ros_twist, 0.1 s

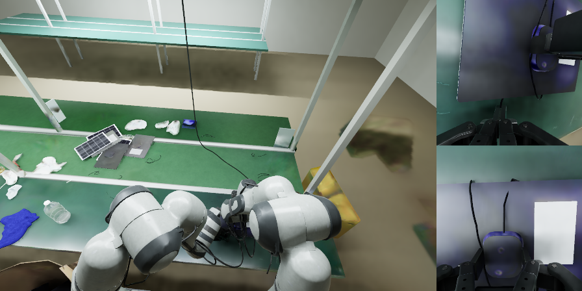R 425 -179 27, -8 0 -100, 0 -100 0, 53. L 330 -117 22, 1 -58 -81, 17 -80 57, 2. Camera -53 -59 1114, 70 3 -71, 8 -100 4

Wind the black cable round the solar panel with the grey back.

right_twist: {linear: {x: 0.000, y: 0.000, z: 0.000}, angular: {x: 0.00, y: 0.00, z: 0.00}}
right_gripper: {position: 0.014}
left_twist: {linear: {x: 0.003, y: 0.000, z: 0.004}, angular: {x: 0.00, y: 0.00, z: 0.00}}
left_gripper: {position: 0.000}
